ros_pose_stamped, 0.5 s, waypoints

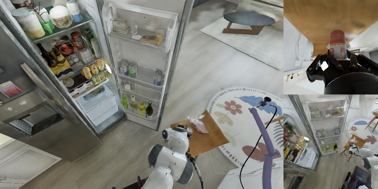R 386 -664 702, -1 -81 -58, 100 0 -2, 67. Camera 119 -88 1926, 54 -22 -81, -38 -93 0
pose: {position: {x: 0.3856, y: -0.6643, z: 0.7023}, orientation: {x: 0.626, y: 0.632, z: -0.329, w: 0.316}}
gripper: {position: 0.0667}

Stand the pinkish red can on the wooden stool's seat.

pose: {position: {x: 0.3883, y: -0.6705, z: 0.6893}, orientation: {x: 0.624, y: 0.630, z: -0.327, w: 0.327}}
gripper: {position: 0.0260}
